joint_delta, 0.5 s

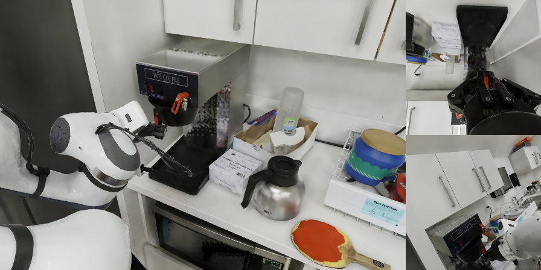R joints -41 -53 97 -157 6 206 58, 418 387 271, 87 24 -44, -27 96 0, 25. Camera -6 -202 703, 61 58 -54, 69 -72 0

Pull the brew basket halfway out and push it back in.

R574487483461524476510475
